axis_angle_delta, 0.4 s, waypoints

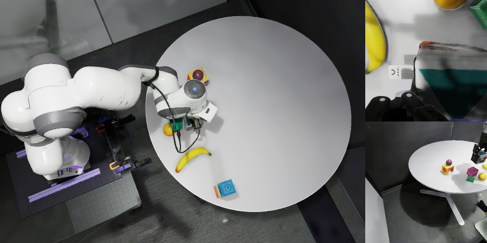R 535 -74 160, 1 0 -100, 16 99 0, 75. Camera 346 -398 1423, 11 25 -96, 92 -39 0

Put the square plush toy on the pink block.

position: -4.7 7.3 4.4; rotation: -0.20 0.98 -0.09 0.9; gripper: 3.4
